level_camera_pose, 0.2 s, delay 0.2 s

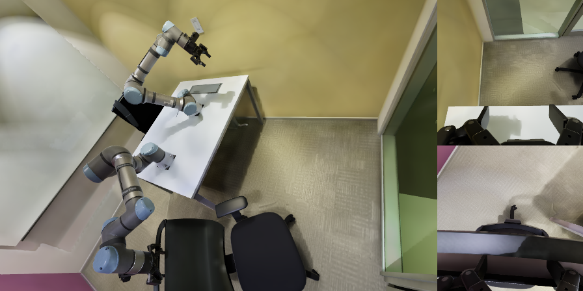R -631 772 13, 2 100 -3, -28 3 96, 87. L -334 544 1138, 45 87 -20, -42 1 -91, 87. Camera 970, -35 74 57, 91 42 0
R342693253502600497472503596087 L416636534545587480458501409087

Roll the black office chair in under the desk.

R350693255503600496466505594088 L416636534545587480458501409088
